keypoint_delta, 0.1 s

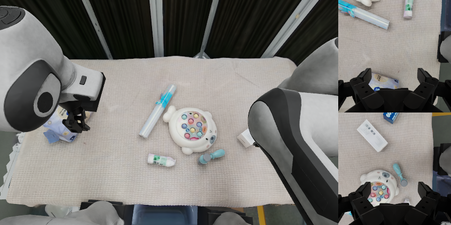R 270 523 164, -1 100 -5, -11 -5 -99, 85. L -228 509 207, 1 100 -2, -10 -2 -100, 85. Camera 827, 1 92 39, 100 -2 0

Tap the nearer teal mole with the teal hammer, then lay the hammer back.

R494503497493500501510500500
